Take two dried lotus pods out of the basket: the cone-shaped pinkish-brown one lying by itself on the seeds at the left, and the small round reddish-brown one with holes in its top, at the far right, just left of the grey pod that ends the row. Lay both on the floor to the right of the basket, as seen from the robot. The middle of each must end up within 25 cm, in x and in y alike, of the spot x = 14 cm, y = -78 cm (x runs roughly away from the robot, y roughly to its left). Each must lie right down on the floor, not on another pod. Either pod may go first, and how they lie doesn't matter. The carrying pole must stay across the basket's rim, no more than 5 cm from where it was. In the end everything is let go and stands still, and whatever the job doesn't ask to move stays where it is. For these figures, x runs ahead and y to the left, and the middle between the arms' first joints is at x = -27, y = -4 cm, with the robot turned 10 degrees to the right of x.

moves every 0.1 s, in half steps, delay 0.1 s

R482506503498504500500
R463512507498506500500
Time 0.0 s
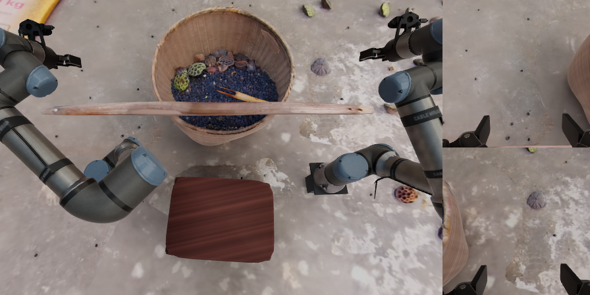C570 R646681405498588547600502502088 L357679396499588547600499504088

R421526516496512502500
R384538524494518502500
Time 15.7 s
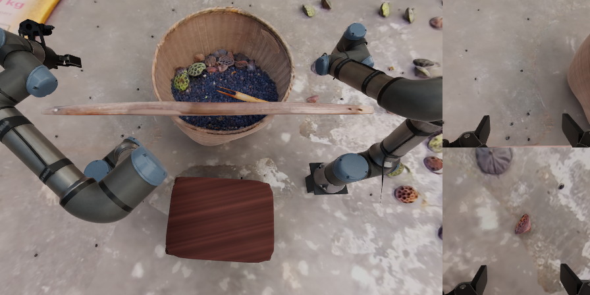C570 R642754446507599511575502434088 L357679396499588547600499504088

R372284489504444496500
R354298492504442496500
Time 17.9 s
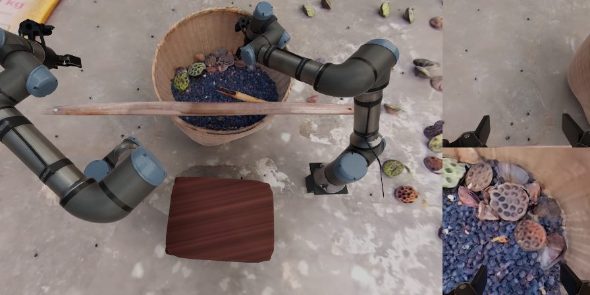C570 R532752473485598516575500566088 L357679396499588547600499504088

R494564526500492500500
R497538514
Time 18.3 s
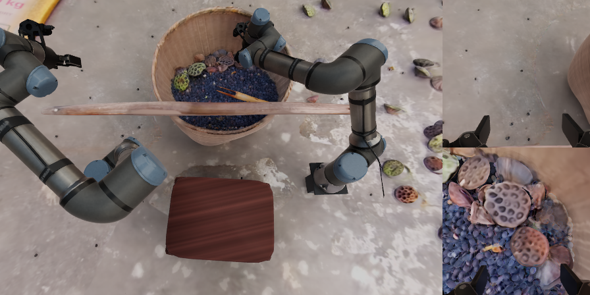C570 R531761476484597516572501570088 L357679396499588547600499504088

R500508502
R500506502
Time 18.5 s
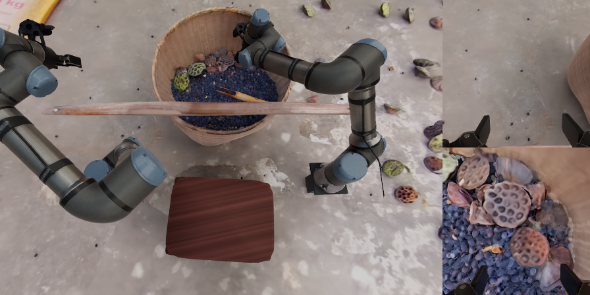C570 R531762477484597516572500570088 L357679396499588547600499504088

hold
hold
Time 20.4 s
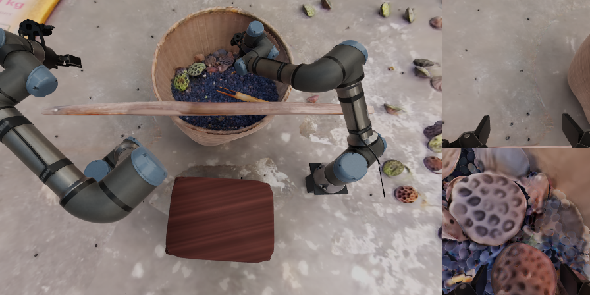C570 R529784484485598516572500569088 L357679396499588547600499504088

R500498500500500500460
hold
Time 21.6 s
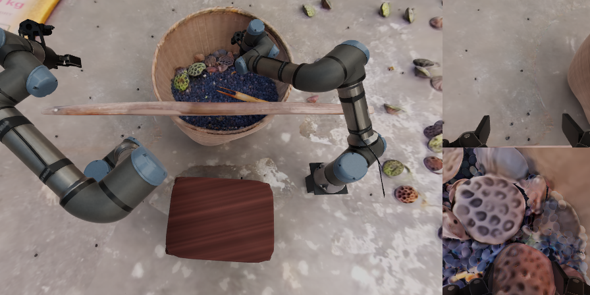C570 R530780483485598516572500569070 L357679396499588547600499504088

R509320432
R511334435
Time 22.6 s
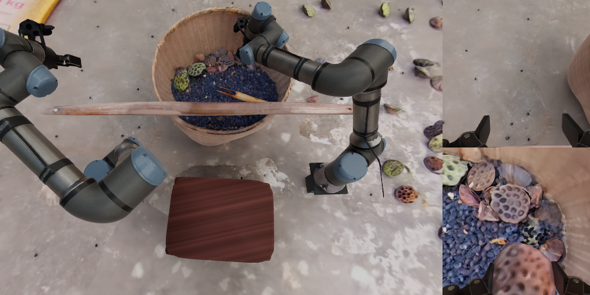C570 R532751473486598517572499569070 L357679396499588547600499504088

hold
hold
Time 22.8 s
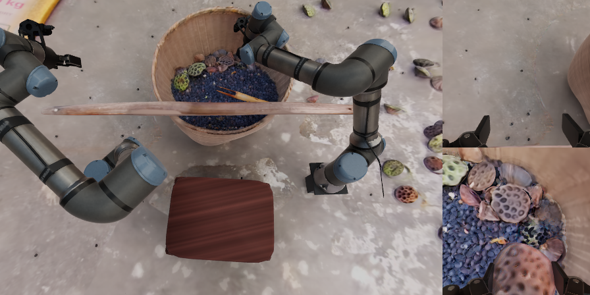C570 R532750473486598517572499569070 L357679396499588547600499504088

hold
hold
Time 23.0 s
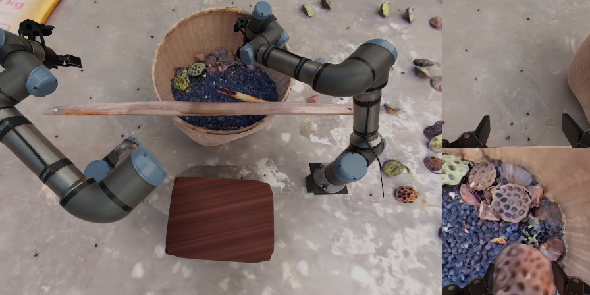C570 R532750473486598517572499569070 L357679396499588547600499504088

hold
R502482494
R507462486
R520416471
R531376458502500498490
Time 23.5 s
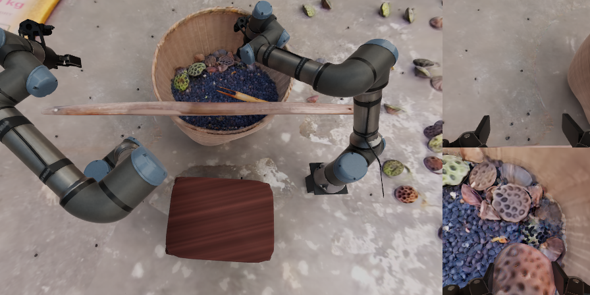C570 R532749472486598517572499569070 L357679396499588547600499504088

R554338448
R572314443
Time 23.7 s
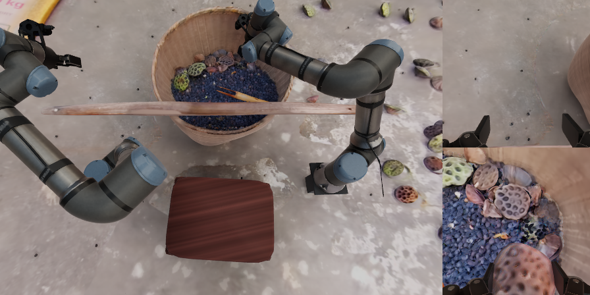C570 R533744470486598517572499569070 L357679396499588547600499504088

R598304447
R620300454498500500490
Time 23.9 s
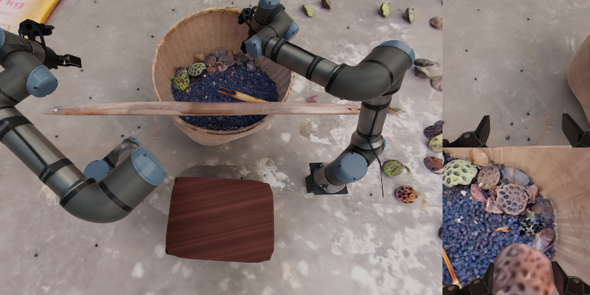C570 R537731466486598517572498569070 L357679396499588547600499504088

R647310468
R666322478
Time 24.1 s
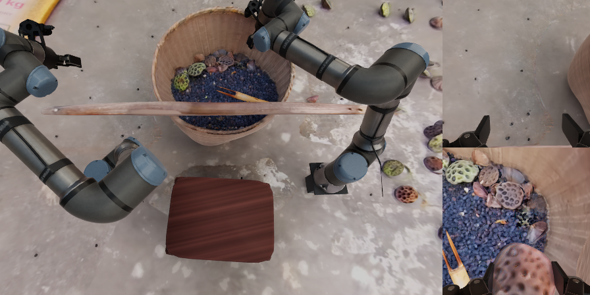C570 R544719463487598517572498569070 L357679396499588547600499504088

R691354492
R710382505498500502490
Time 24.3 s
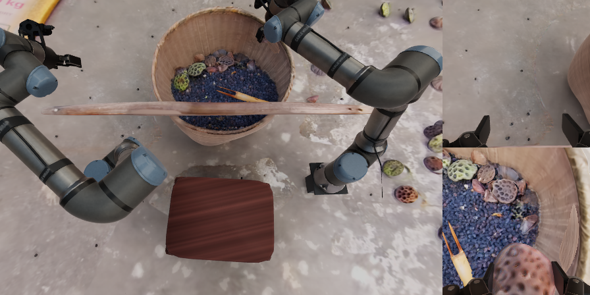C570 R554708462487598517572498569070 L357679396499588547600499504088

R725430518
R733470529500500504490
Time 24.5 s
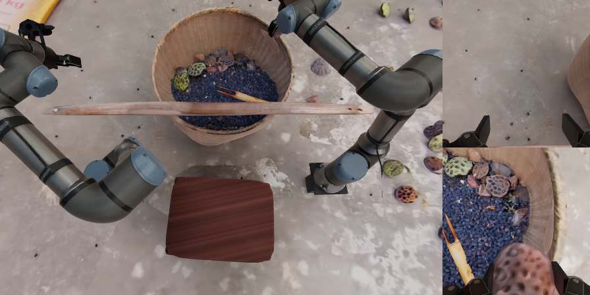C570 R566701462486598516572498569070 L357679396499588547600499504088

R728524536
R722570542
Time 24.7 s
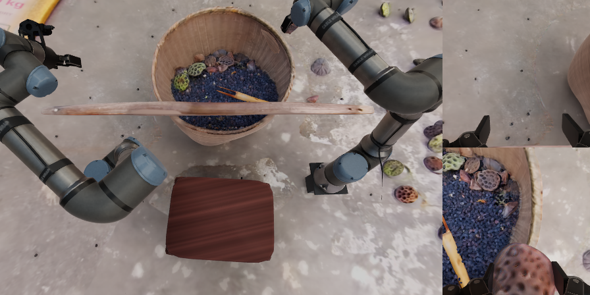C570 R580698464486598516572499569070 L357679396499588547600499504088

R701614546
R685644547500500502490
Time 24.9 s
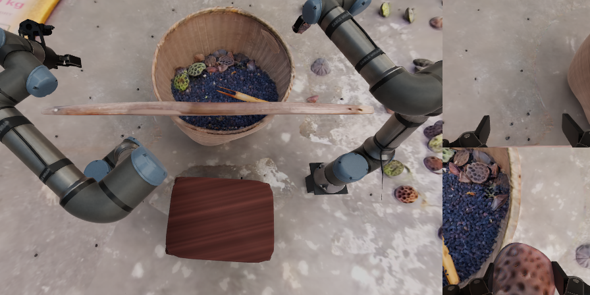C570 R593701466485598516572499569070 L357679396499588547600499504088

R665674546498498504490
R647694545
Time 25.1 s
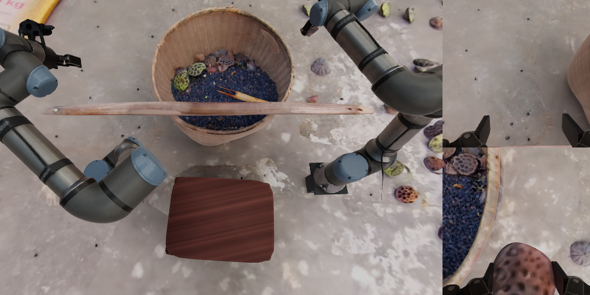C570 R605709469485597516572500569070 L357679396499588547600499504088

R629710543
R615720542
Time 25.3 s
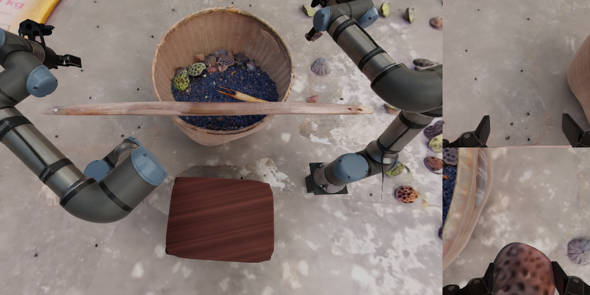C570 R614720472484597516572500570070 L357679396499588547600499504088

R601728539500500504490
R591734539
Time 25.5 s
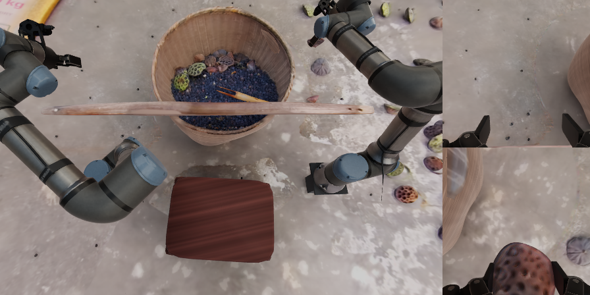C570 R621733475483597516572501570070 L357679396499588547600499504088

R580738536
R570742533
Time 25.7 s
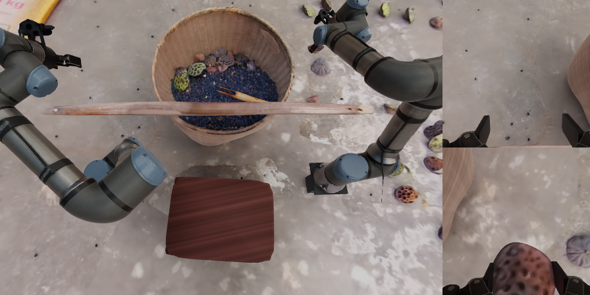C570 R626747478483597516572501570070 L357679396499588547600499504088

R558744530
R550746530
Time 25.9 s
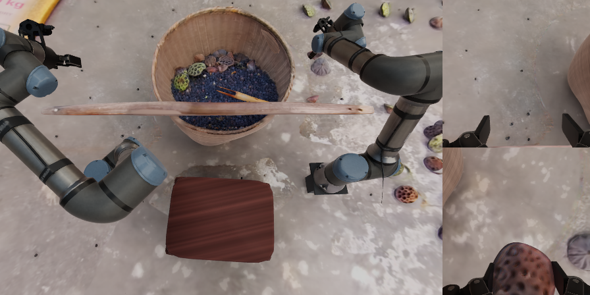C570 R630761480482597516572502570070 L357679396499588547600499504088

R538750527
R530752524
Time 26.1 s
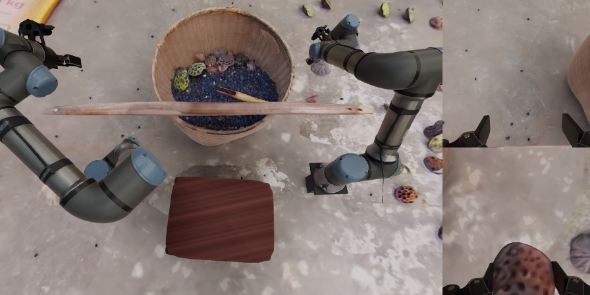C570 R633776482482597516572502570070 L357679396499588547600499504088

R521740522500500496490
R515728517
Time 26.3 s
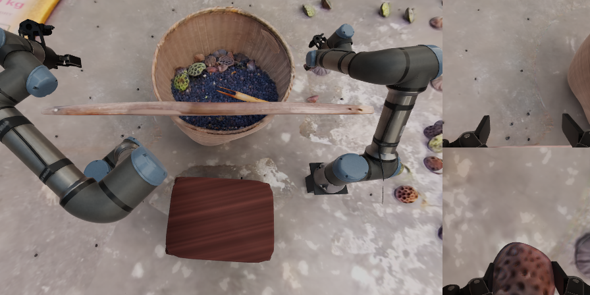C570 R635787483482597516572502570070 L357679396499588547600499504088

R509696515
R505668510500500496490
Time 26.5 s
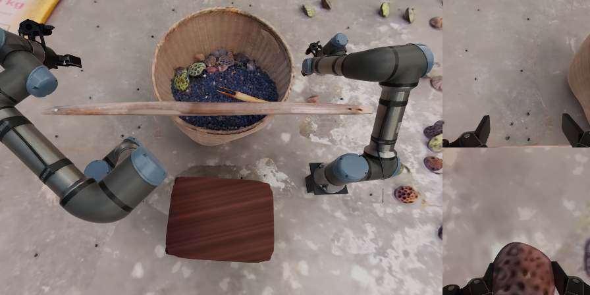C570 R636801484483597516572502570070 L357679396499588547600499504088

R504636506
R502610504
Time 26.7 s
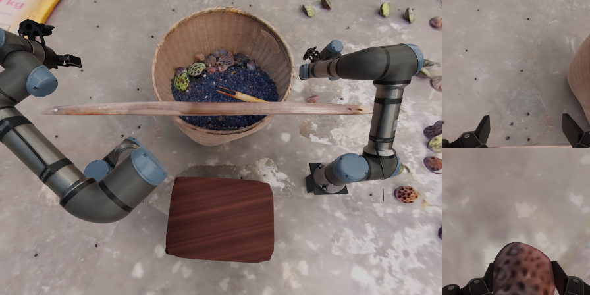C570 R636813485483597516572501570070 L357679396499588547600499504088

R500586504
R500570502
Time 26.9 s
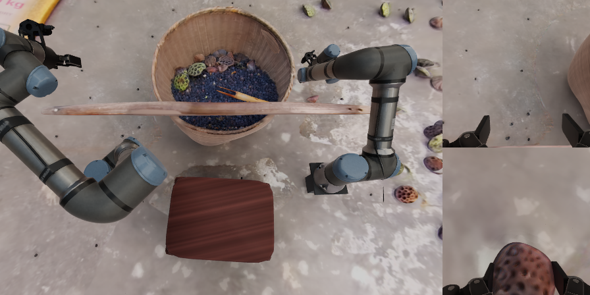C570 R637822485484597516572500570070 L357679396499588547600499504088

R500548502
R500532502
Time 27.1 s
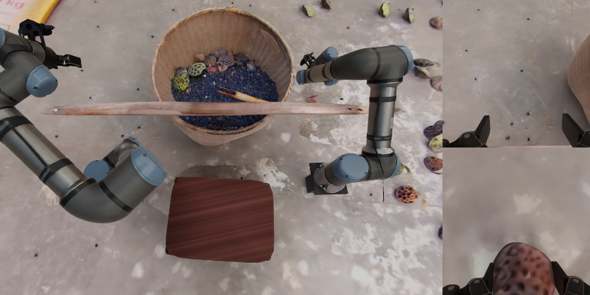C570 R637825486484597516572500570070 L357679396499588547600499504088

R500518502500500498518
R500510502500500498518
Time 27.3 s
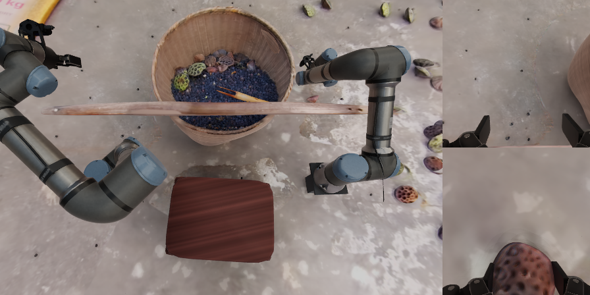C570 R637828486484597516572500570070 L357679396499588547600499504088

R500506500500500498518
R500504500500502500518
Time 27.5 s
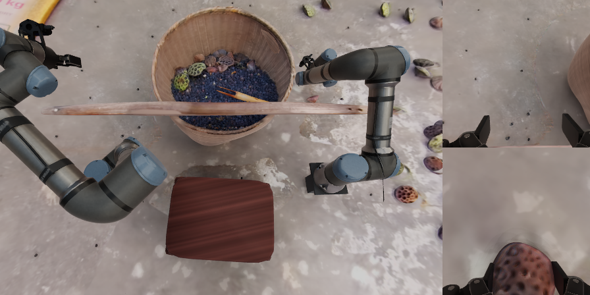C570 R637829486485598516572500570071 L357679396499588547600499504088

R500504500500502500516
hold
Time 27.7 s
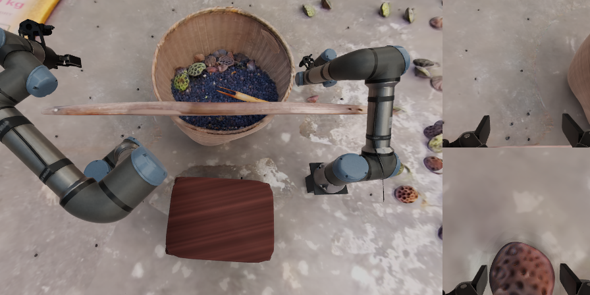C570 R637829486485598516572500570087 L357679396499588547600499504088

hold
hold
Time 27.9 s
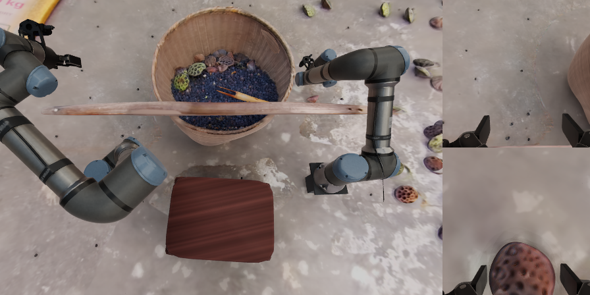C570 R637829486485598516572500569088 L357679396499588547600499504088

R502486498
R504470496
R509440493
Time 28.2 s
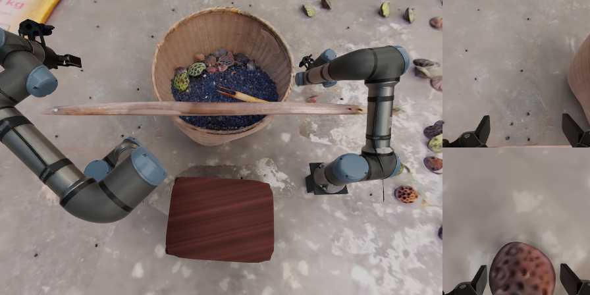C570 R637829486485598516572500569088 L357679396499588547600499504088

R513410489
R515372487
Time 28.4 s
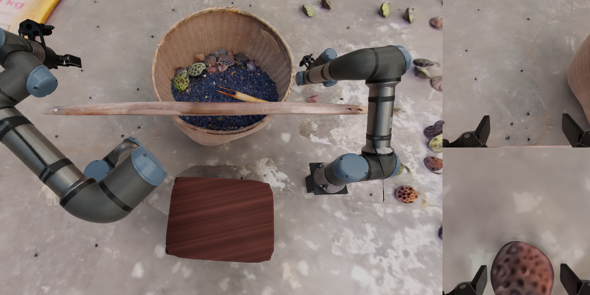C570 R637827485485598516572500569088 L357679396499588547600499504088

R515342487
R513330487
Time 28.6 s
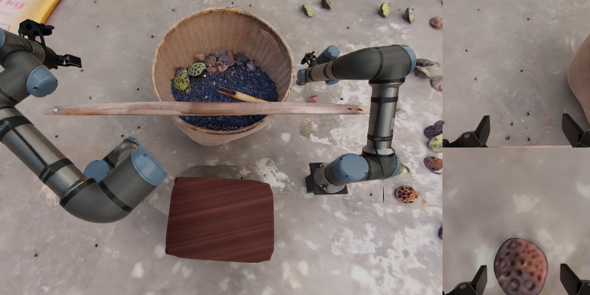C570 R638820485485598516572500569088 L357679396499588547600499504088

R511328489
R509352489
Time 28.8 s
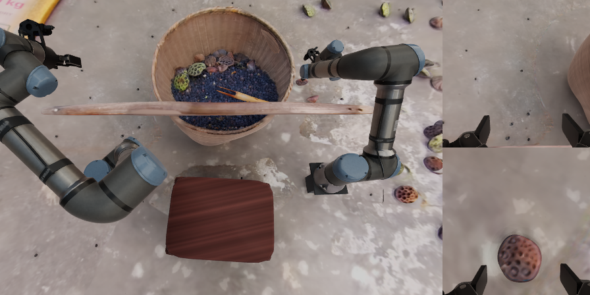C570 R638810484485598516572500569088 L357679396499588547600499504088

R507378490
R505416492
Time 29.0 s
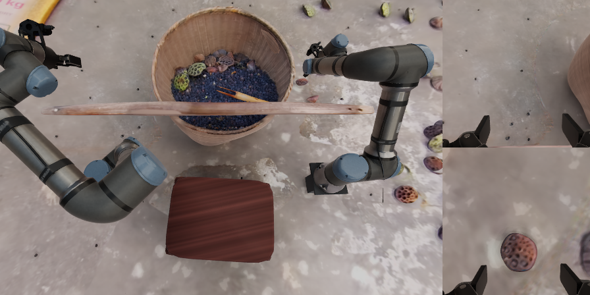C570 R639801484485598516572500569088 L357679396499588547600499504088

R504448494
R502470496
